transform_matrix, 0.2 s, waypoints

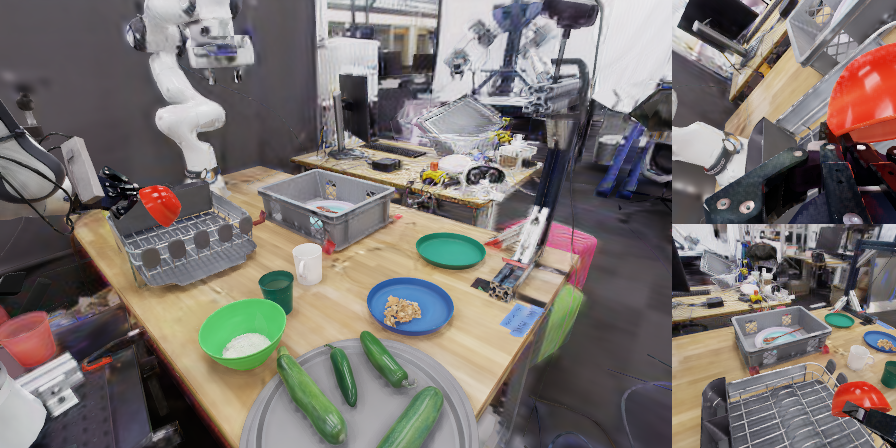R 302 420 234, 87 39 -30, 1 -63 -78, 5. Camera 235 -523 502, 51 75 -43, 81 -58 -5
matrix: 0.487 0.014 0.873 0.302 -0.676 -0.627 0.387 0.420 0.553 -0.779 -0.295 0.234; gripper: 0.005

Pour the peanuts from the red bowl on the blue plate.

matrix: 0.658 0.143 0.739 0.238 -0.575 -0.538 0.616 0.474 0.486 -0.831 -0.272 0.229; gripper: 0.000
